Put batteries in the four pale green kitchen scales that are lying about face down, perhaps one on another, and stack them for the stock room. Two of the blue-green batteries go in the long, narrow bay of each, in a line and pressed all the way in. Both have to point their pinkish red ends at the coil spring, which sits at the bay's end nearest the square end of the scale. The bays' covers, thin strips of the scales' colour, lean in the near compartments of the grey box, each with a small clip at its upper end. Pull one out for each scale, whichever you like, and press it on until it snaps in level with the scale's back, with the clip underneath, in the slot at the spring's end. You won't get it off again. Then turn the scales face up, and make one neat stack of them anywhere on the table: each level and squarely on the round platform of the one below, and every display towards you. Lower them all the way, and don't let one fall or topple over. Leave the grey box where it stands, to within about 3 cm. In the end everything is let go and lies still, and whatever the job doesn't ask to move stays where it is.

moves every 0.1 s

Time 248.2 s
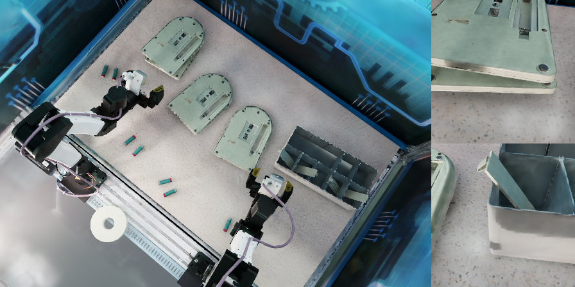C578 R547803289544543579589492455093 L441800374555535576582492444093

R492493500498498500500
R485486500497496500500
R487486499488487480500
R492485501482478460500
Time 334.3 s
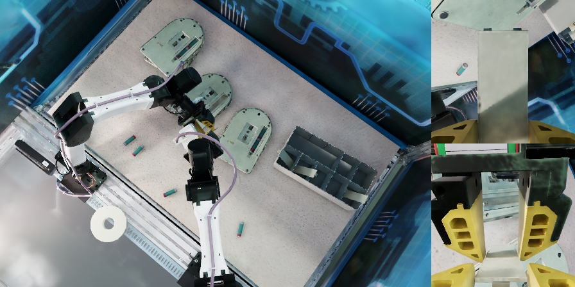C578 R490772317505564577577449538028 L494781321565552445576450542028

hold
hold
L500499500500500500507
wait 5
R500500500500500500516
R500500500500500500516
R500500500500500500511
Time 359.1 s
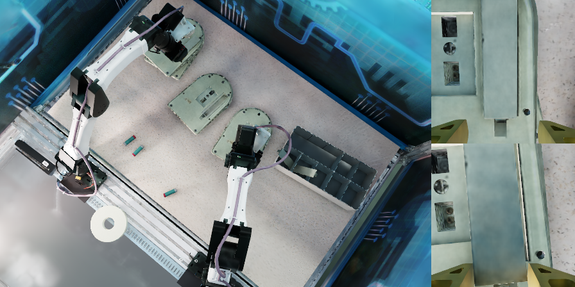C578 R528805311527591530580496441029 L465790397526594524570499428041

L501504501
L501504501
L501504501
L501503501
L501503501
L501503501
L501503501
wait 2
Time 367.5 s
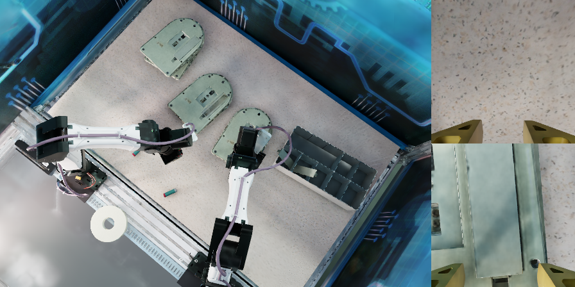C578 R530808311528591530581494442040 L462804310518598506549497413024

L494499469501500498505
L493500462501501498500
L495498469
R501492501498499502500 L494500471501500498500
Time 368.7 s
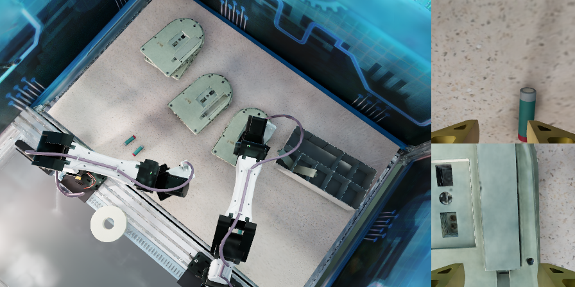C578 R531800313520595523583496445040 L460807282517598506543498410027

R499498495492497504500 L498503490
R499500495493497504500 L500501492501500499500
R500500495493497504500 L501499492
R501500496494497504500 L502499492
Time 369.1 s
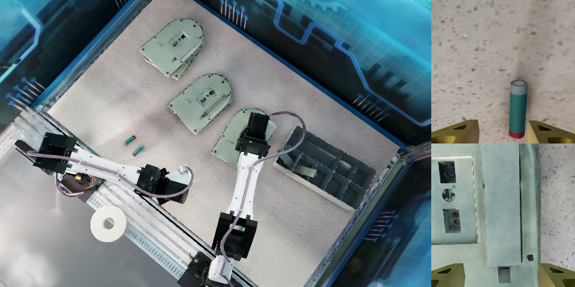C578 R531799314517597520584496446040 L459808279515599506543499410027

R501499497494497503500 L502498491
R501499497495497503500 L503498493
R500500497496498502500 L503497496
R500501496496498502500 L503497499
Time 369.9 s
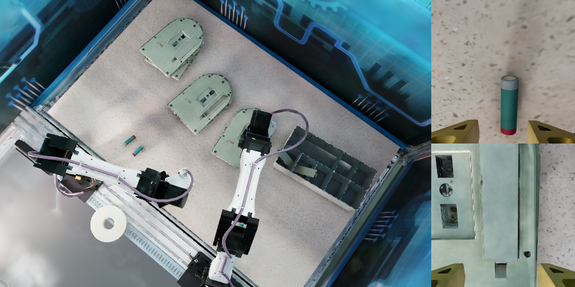C578 R531799313514598516586496448040 L459809277516599507543500410027

L503497500
L502497500
L502497500
L501497499
L501498499
L501498499
L501498500
L500498500
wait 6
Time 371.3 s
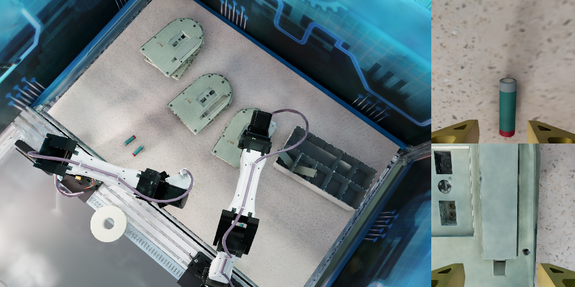C578 R531799313514598515586496449040 L459808277517598507543499410027

R503506507500500501477
R506511513500500501477
R508516517500500501478
R508518517500500501490
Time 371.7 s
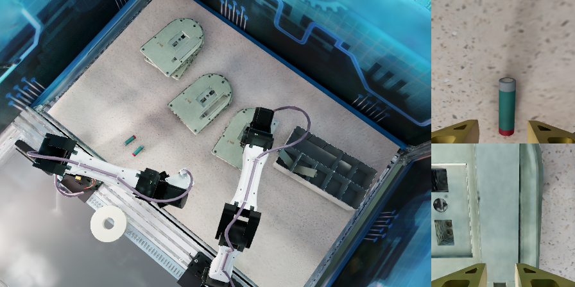C578 R533803316513598514585496448011 L459808277517598507543499410027

R505516512500499501500
R502514508499499501500
R500513504
R500513504499499501500
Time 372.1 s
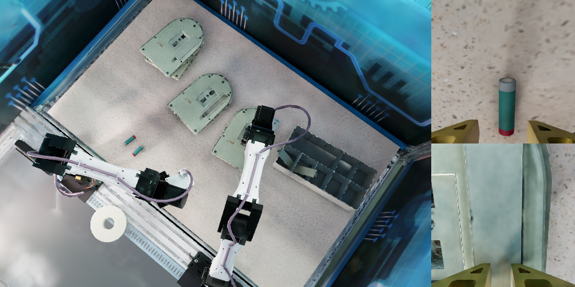C578 R534808317512599511585495448008 L459808277517598507543499410027

R498515499497499502500
R497519495495499502500
R496519493495499502500 L503509501500501501500
R496519492495499502500 L506515501
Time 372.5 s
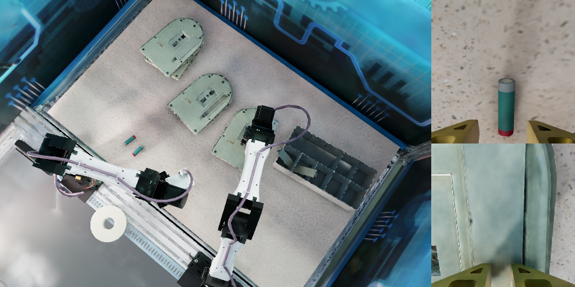C578 R534810317511599510586495448008 L460808277518598507543498410027

R496520491494499502500 L507520501
R496520491494499503500 L506525502501502502500
R495521490494499503500 L503528503501502504500
R495522490493499503500 L501527504501502504500
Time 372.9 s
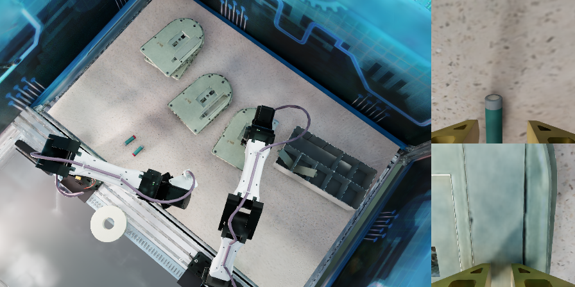C578 R534810317511599510586495448008 L463810276521598506542496409027

R495522489493499503500 L499526505502501505500
R495523488493499503500 L497526505502501505500
R495524488492499503500 L496527506502501506500
R494525487492499503500 L496527506502501506500
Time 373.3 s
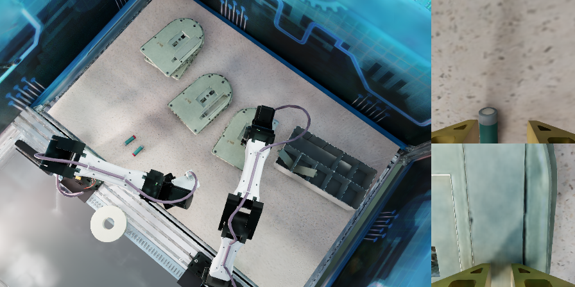C578 R534810317511599510586495448008 L465812276522597506541496409027

R494525487492499503500 L494525506502501506500
R495525487492499503500 L493522506502501506500
R495525487492499503500 L492519506501501505500
R494525487492499503500 L492519506501501506500
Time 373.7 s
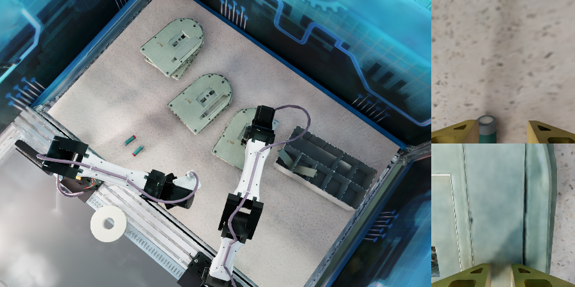C578 R534810317511599510586495448008 L466814276522597506541496409027

R494525487492499503500 L491519506502501506500
R495525487492499503500 L491518505502501506500
R494525487492499503500 L491516504501500505500
R494525487492499503500 L494510503501500504500
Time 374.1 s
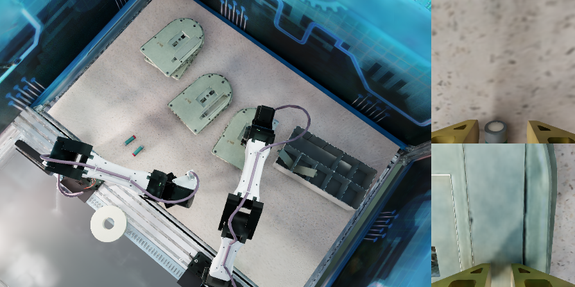C578 R534810317511599510586495448008 L464818277518598507541499409027

R494525487492499503500 L498504501
R494525487492499503500
R495525487492499503500
R494525488492499503500
R494525487492499503500
R495525487492499503500
R494525487492499503500 L501498499
R495525487492499503500 L501499499
R494525487492499503500 L502499499
R494525487492499503500 L502498499
R494525487492499503500 L502498499
R494525487492499503500 L502498499
R494525487492499503500 L502498499
R494525487492499503500 L502498499
R495525487492499503500 L502499499
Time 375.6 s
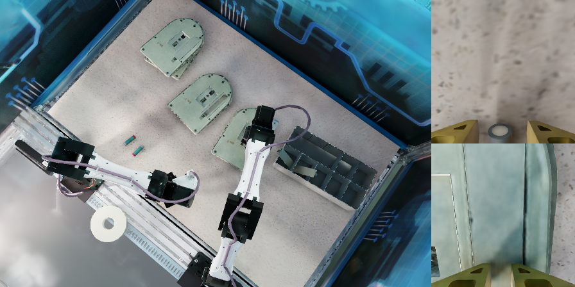C578 R534810317511599510586495448008 L463818277517598507541500409027

R494525487492499503500
R494525487492499503500
R495525487492499503500
R494525487492499503500
R495510491497499502500 L500500500500500500480
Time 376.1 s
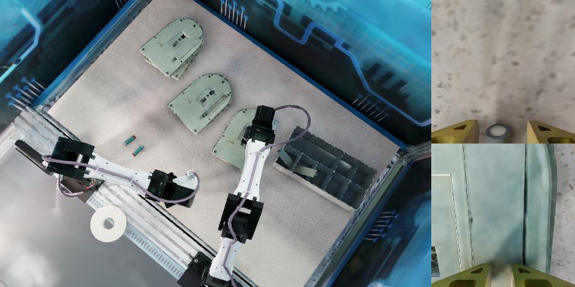C578 R534810317511599510586495449008 L464818277517598507541500409023

R496495494501499500500 L499500500500500500480
R496495494 L500500500500500500490
R497481497505499499500 L499500500500500500494
R497467501509499497500 L499500500500500500495
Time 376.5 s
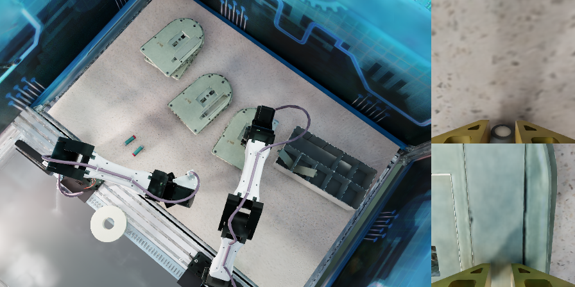C578 R534810317511599510586495448008 L464818277517598507541500409014

R498467501509499497500 L499500500500500500495
R497458501510501497500
R496455500510503497500
R492462496511505497511 L503487507500499499490
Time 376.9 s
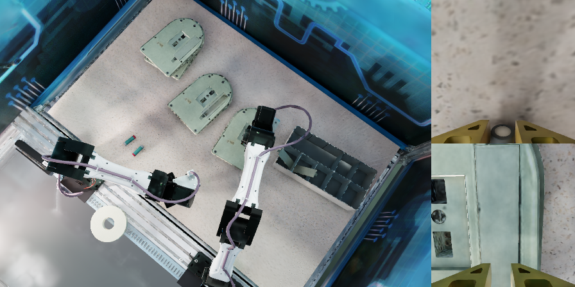C578 R534803317513598516585497448010 L464818277517598507541500409013

R489469492511507498511 L506474514500498498490
R487477490511509498507 L510462521500497497490
R491481497511507498500 L507465517500498497490
R493483504512519501500 L506465522500498496490
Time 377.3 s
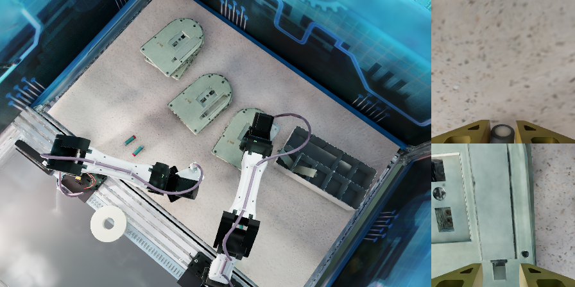C578 R532800312513597518581500441018 L468812282520598507544498410013

R496483507513531505500 L506467527501498497490
R496483507513542508500 L509466535501497497490
R496484505511535507500 L508469527501498496490
R496484504512538508500 L508472527501499496490
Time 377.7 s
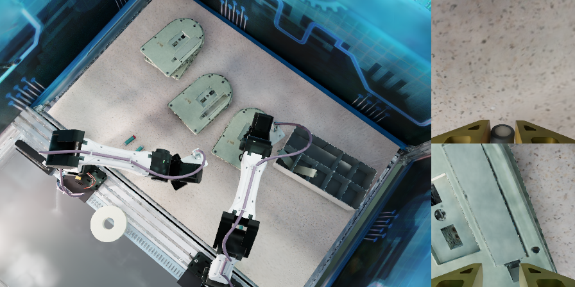C578 R532800313513597519557508418018 L472806292522597509548497413013

R496484504512542509500 L509474530502499496490
R496484504513547510500 L514473536502498495490
R496484503511538508500 L511477530502498495490
R491484498513528504512 L511484530502498496490
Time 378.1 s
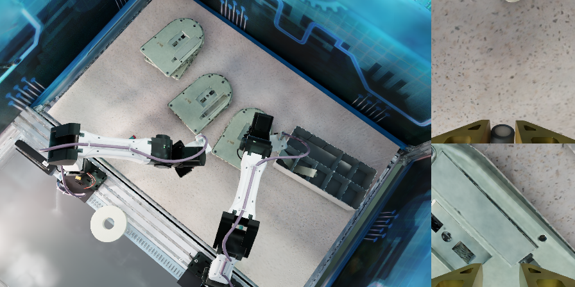C578 R531800313511597519521517404021 L476801302526596511552496415013

R486484493515520501512 L512490532502498497490
R483482490517517499506 L517491538503498496490
R488478498516512497500 L514495532502498497490
R491478502518512496511 L514499531503498497490
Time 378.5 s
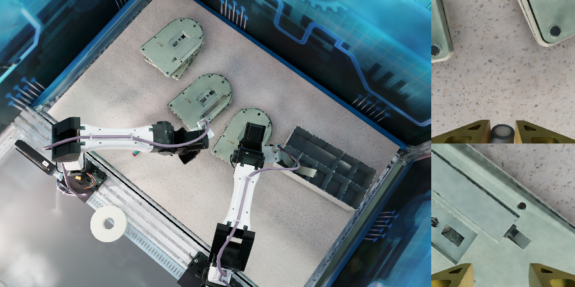C578 R526800309511596525507524403032 L479799312527595513556496417013

R491481500518513496511 L518499532503499496490
R488485494518514496506 L525497539503498494490
R491482498516511496500 L523496533503498494490
R493480501518511497511 L523496533503498494490
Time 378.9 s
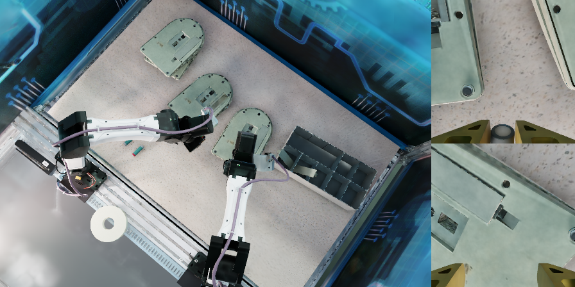C578 R522800305514594532498532405043 L483799323528595516559497419013

R493481500519512497512 L523497533504498494490
R490483494519513498507 L527497539504497494490
R491482498516511498500 L521497534504497494490
R493484501518511498508 L521497535505497494490
